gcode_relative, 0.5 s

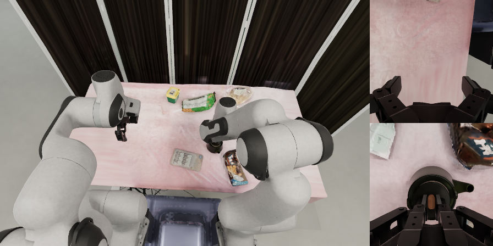R 420 -168 83, 0 0 -100, -100 0 0, 10. L 324 262 299, -1 0 -100, -100 -2 1, 85. Camera -139 -3 1093, 54 1 -84, 4 -100 1

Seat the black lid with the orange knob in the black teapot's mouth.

T1 G91 G1 X0.0 Y0.4 Z-5.3 A0.0 B0.0 C0.0 S0.2
